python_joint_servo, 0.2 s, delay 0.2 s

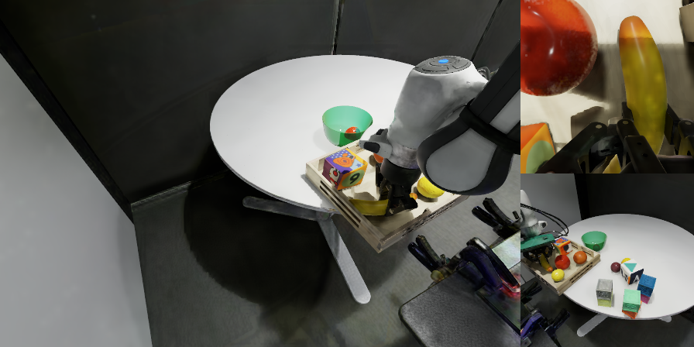R joints 27 21 -5 -152 5 171 -54, 376 138 30, -2 -2 -100, -95 31 1, 32. Camera 145 538 554, 66 -25 -71, -42 -90 -8
arm.servo_j([0.465, 0.361, -0.080, -2.655, 0.094, 2.988, -0.942])
arm.gripper.move(0.032)

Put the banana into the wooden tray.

arm.servo_j([0.422, 0.381, -0.043, -2.659, 0.110, 3.037, -0.971])
arm.gripper.move(0.000)
